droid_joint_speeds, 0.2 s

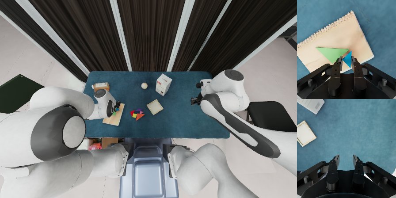R joints -144 41 131 -153 -34 119 -35, 358 -336 244, 0 0 -100, 6 -100 0, 36. L joints 6 4 2 -163 0 167 -90, 356 299 47, 0 0 -100, 80 -60 0, 23. Camera 104 2 879, 40 1 -92, 3 -100 0

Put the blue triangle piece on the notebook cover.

[0.00, 0.00, 0.00, 0.00, 0.00, 0.00, 0.00, 0.57, 0.00, 0.02, 0.00, 0.01, 0.00, 0.02, 0.01, 0.99]
